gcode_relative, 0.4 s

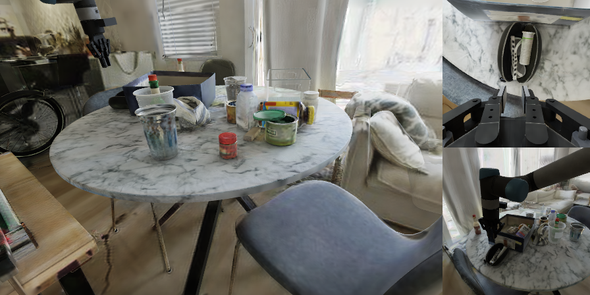R 557 348 201, 10 7 -99, -83 -55 -12, 23. Camera 100 -651 264, 68 58 -45, 62 -78 -6

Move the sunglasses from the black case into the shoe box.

G91 G1 X13.8 Y8.6 Z-134.1 A0.0 B0.0 C0.0 S22.6
